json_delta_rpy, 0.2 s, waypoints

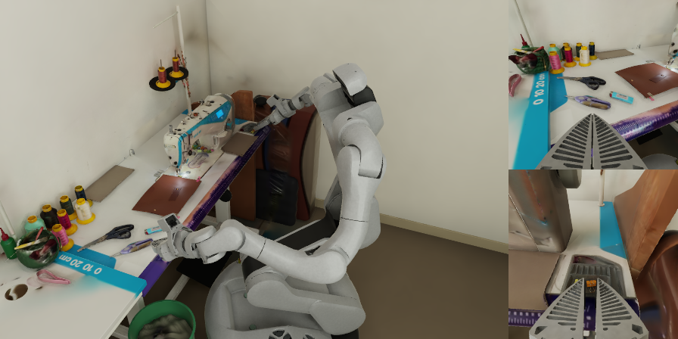R -13 -802 17, 67 -36 -64, -47 -88 0, 18. L 477 87 95, 52 -64 -56, -78 -63 0, 0. Base. Camera 307 1094 1057, -13 -81 -56, -99 16 0

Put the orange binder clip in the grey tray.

{"right": {"position": {"x": 1.4, "y": 0.5, "z": 21.1}, "rotation": {"roll": -0.4, "pitch": -0.2, "yaw": 0.2}, "grip": 0.19}, "left": {"position": {"x": 0.0, "y": 0.0, "z": -0.1}}, "base": {"forward": -0.2, "left": -0.2, "turn_left": 0.0}}
